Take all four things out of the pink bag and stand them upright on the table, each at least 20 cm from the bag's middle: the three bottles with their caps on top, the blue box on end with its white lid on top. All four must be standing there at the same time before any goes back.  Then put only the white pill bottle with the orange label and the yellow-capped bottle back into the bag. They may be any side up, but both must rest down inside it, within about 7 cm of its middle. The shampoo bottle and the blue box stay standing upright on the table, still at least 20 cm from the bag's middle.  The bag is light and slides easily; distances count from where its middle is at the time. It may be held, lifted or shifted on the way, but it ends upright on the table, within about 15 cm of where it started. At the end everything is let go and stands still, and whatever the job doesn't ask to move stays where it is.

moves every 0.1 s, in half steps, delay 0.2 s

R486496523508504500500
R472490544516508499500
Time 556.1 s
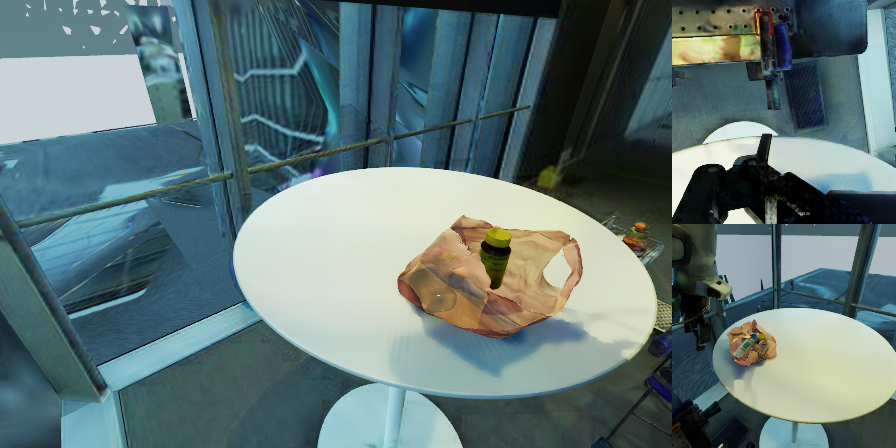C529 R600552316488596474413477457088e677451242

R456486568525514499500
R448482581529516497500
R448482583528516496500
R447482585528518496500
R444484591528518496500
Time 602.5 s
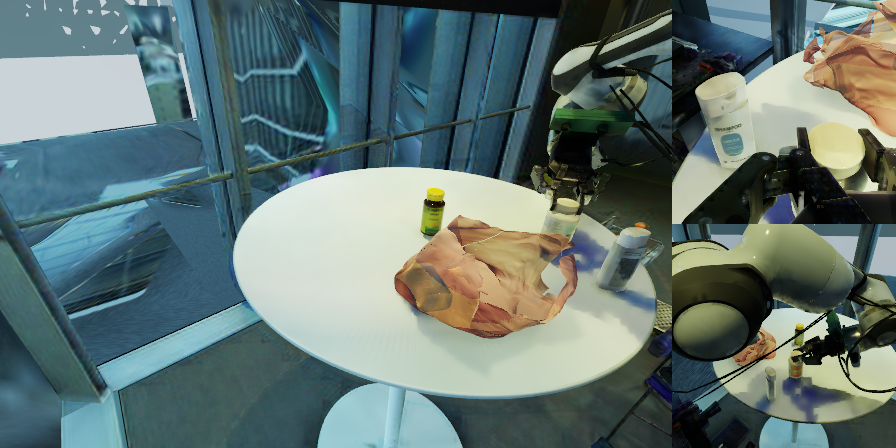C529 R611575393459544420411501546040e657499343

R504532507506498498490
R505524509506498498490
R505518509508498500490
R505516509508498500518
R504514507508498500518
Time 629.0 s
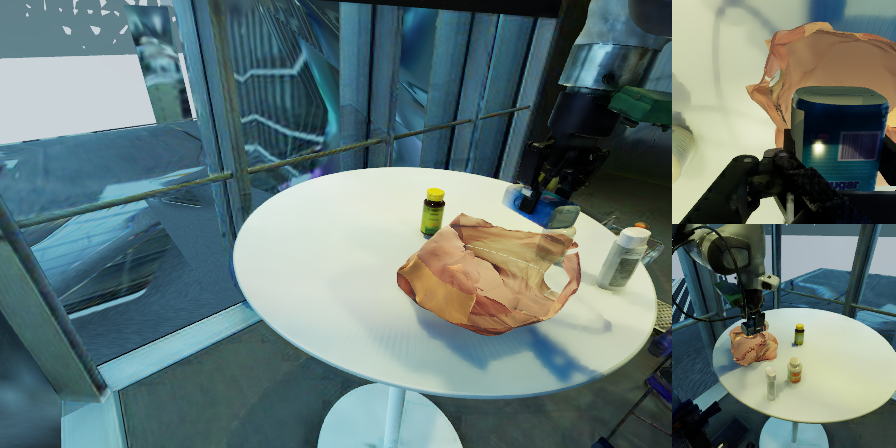C529 R579559366485599497408485465058e649446277

R527502575495460497490
R524508578495458497490
R523510581497454499490
R517508568497460499490
R516510571497458499490
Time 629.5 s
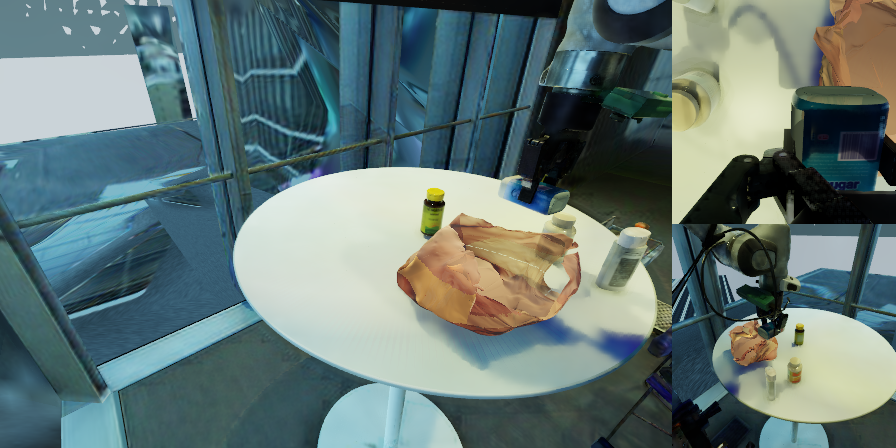C529 R585562381488599494418487445058e648449290

R517512574497456499490
R513508563496460499490
R513512569496460499490
R514516573497458499490
R512512565498462501490
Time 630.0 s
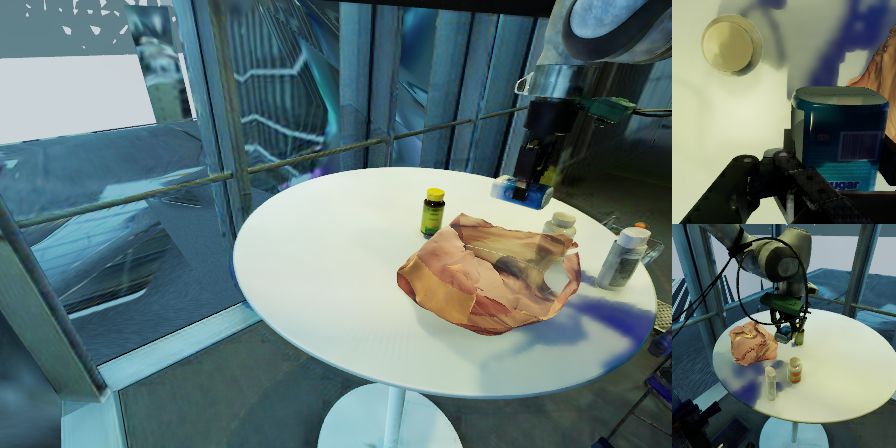C529 R589567394491599492432488427058e647455303

R511518568498460501490
R512522572496458501490
R511516564496460501490e488542556
R510526566496460501490e487548559
R508534567497458499490
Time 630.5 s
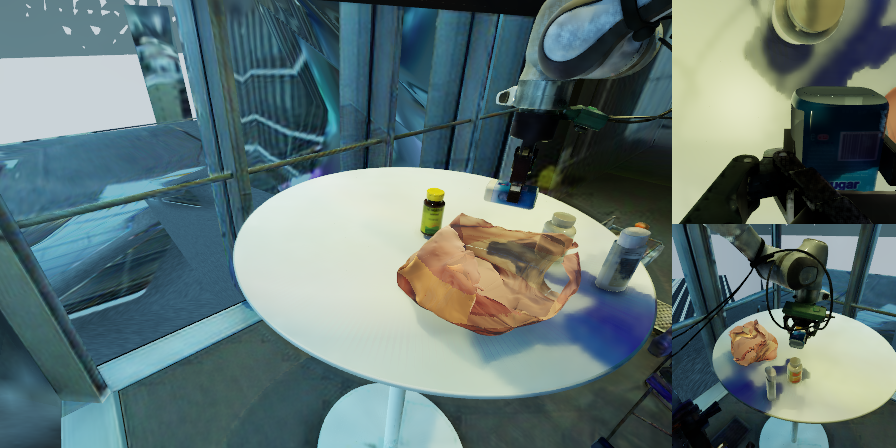C529 R592574407494599491450489414058e646462315

R503530556497460499490
R500536546497462499490
R499534538498464501490
R499530532498468501490
R498522526500472500490
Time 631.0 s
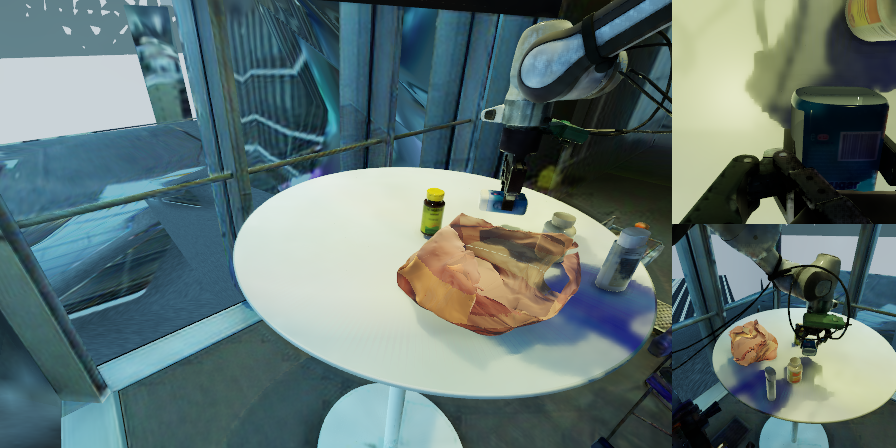C529 R594585417497599490470489405058e645471324

R496508522501478502490
R495502516501482502490
R495498512501484502490
R494496508501486502490
R494496508503488501490
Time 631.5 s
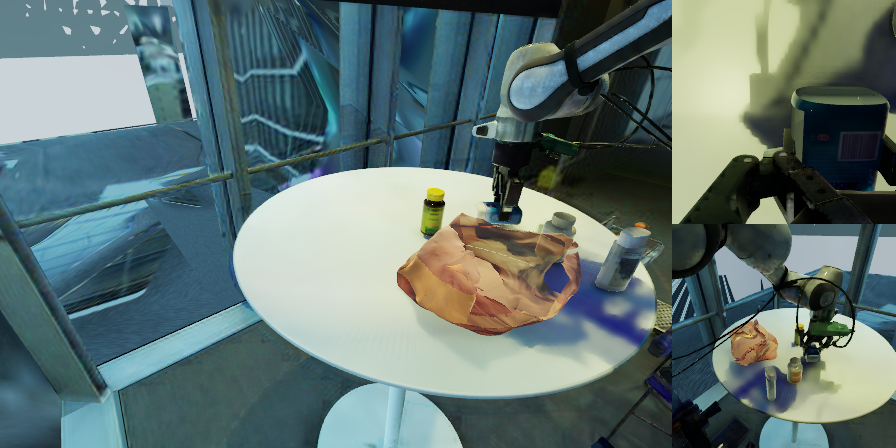C529 R595592420499599488481488403058e644477329

R494496508503490503490
R494498508503490503490
R494496508503490503490
R495490506503492501490
R495484506501492502490
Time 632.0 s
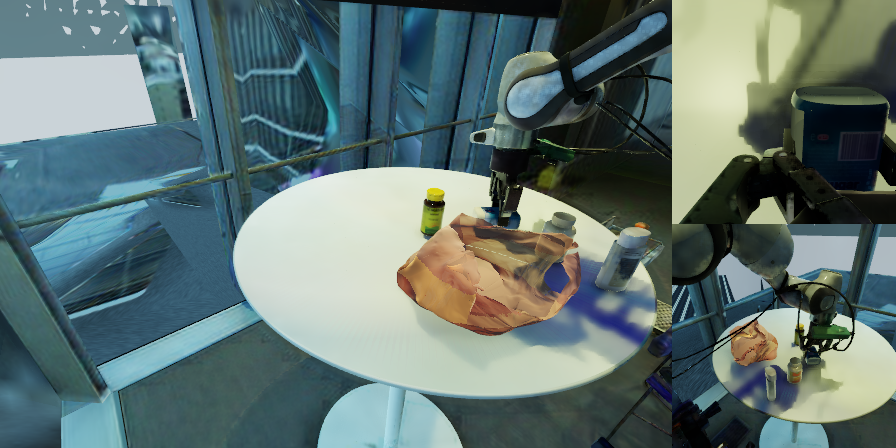C529 R595595420499599488484488402058e644478330

R494478506501494504490
R494476508503494503490
R494476506501496504490
R495478504
R496482499
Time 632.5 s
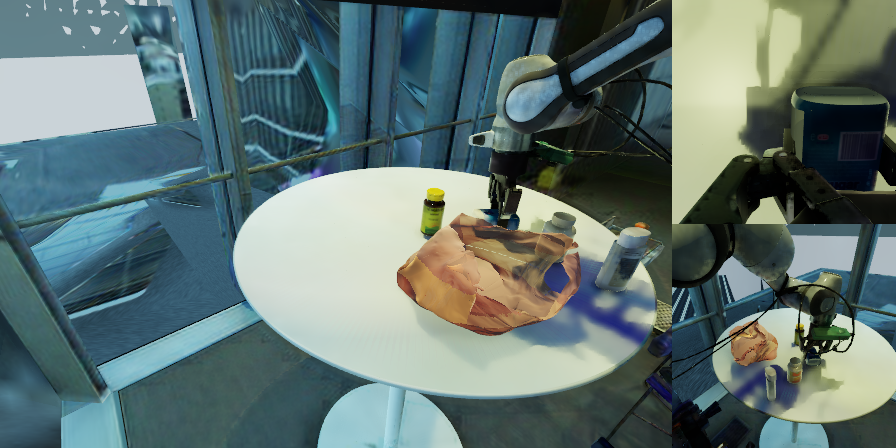C529 R594596421499599489486489402058e643479331

R498486492
R499490490
R498492488
R500496487
R501498489
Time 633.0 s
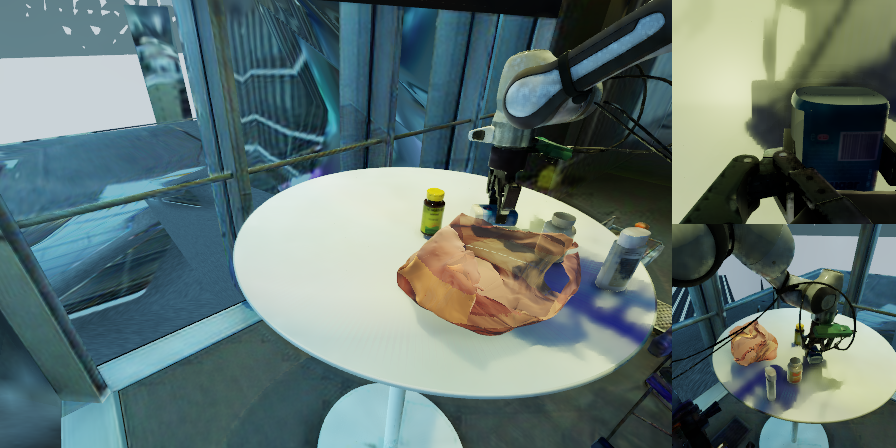C529 R594594422498599490487490401058e643479331

R501500491
R502500493
R503500495
hold
hold
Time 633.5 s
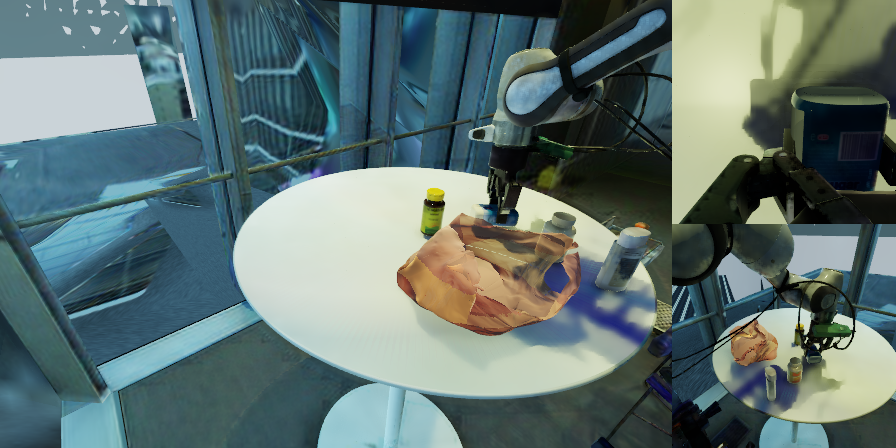C529 R594593421498599489487489401058e644478330

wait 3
R503512501
R504522501
R503530501
R499534504
R497532509
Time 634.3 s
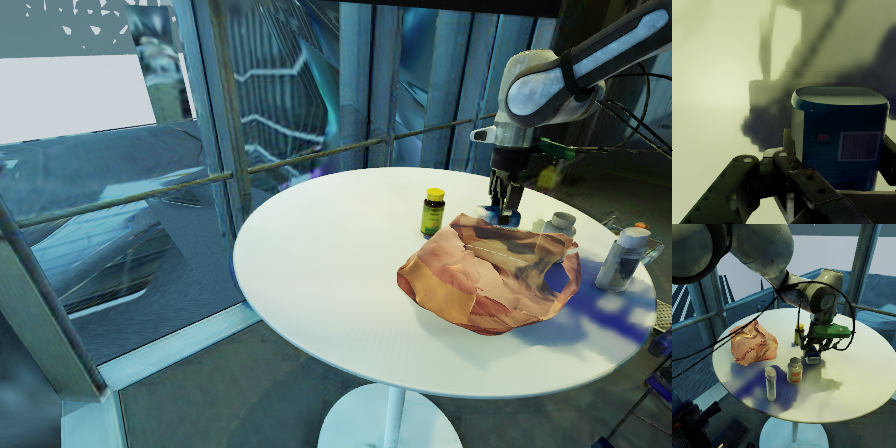C529 R595594419499599488487487402058e644478330

R493532513
R494528514
R495524516
R495520518506498500522
R495518518506498500522
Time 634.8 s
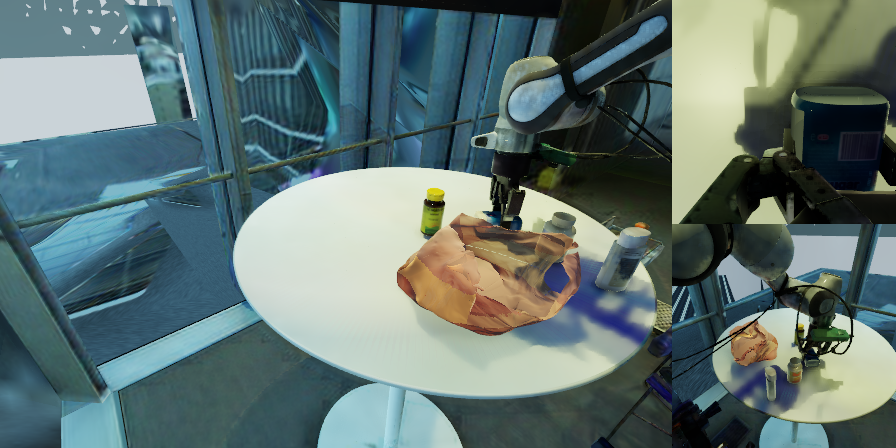C529 R595597418499599487487487402058e644478330

R495518518506498500522
R496516516504498499515
R499514511504498499506
R501508510
R500502508
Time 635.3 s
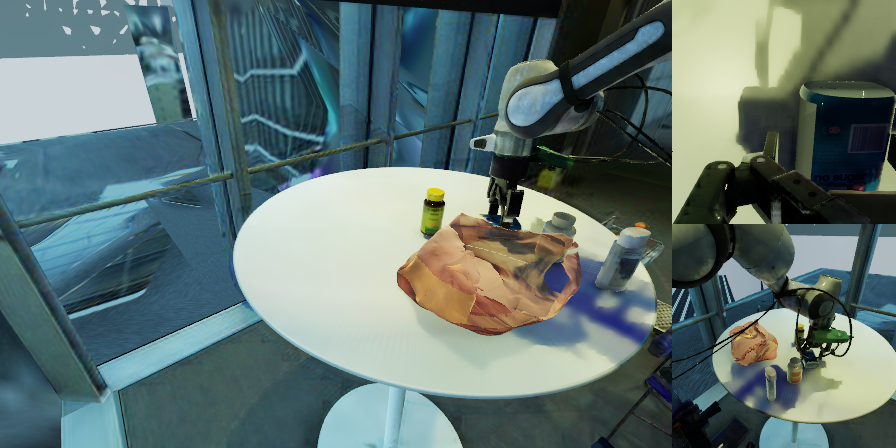C529 R594599419498599489487488401080e644479331

R500498506
R499496504
R499496503
hold
hold
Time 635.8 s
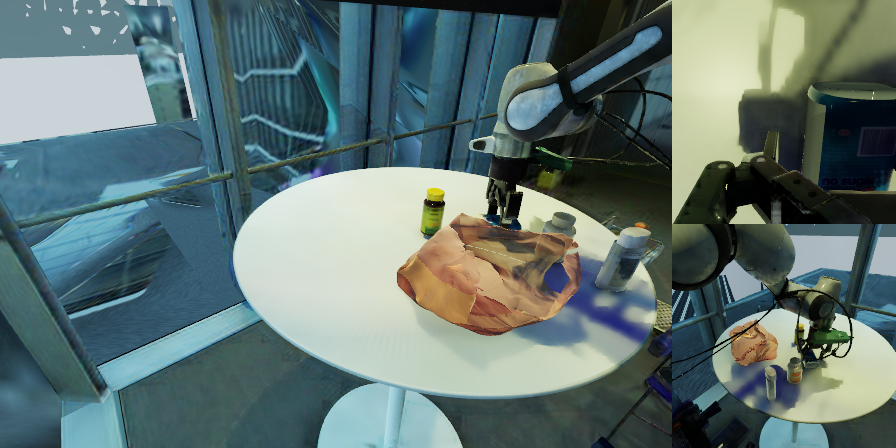C529 R594599420498599490488490401080e643480331

R497500499500500485500
R494500500500500473500
R489498499501500462500
R483496499503502457500
R482496503503502455500
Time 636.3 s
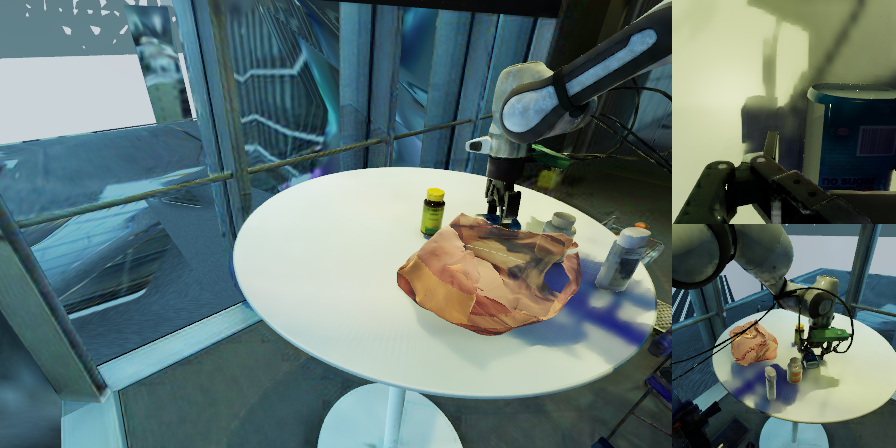C529 R594599421508599491489492401080e639481331

R487498504504504453500
R490498509505504455500
R493500511505504455500
R495502510503504468492
R499504509502506480492
